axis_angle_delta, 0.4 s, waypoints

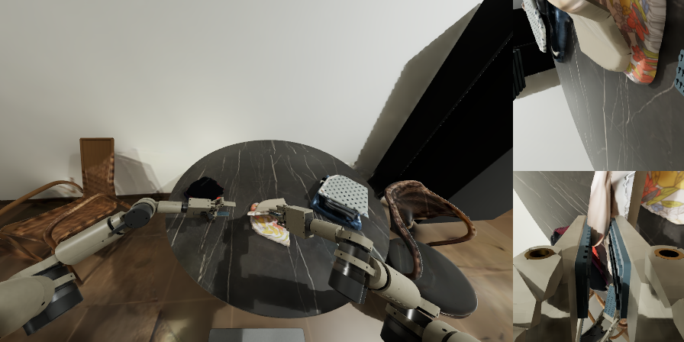R 528 -69 154, 66 50 -56, -65 -1 -76, 9. L 565 109 121, 27 -87 -42, 6 45 -89, 74. Base. Camera 167 -1 650, 79 0 -62, 0 -100 0

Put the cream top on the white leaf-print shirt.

right position: -2.0 0.0 -2.9; rotation: 0.01 1.00 -0.03 8.6; gripper: 0.0
left position: 0.0 0.0 0.0; rotation: -0.14 0.53 -0.84 0.1; gripper: 7.5
